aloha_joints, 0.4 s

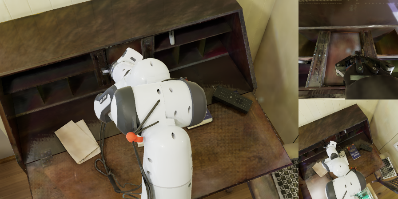R joints -20 33 14 -122 -7 205 -3, 738 -58 126, 78 3 -63, -1 100 3, 0. Camera -158 84 1198, 53 -17 -83, -32 -95 -1
[-0.348, 0.581, 0.238, -2.129, -0.131, 3.586, -0.058, 0.00]

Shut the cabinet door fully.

[-0.306, 0.596, 0.207, -2.103, -0.089, 3.562, -0.092, 0.00]
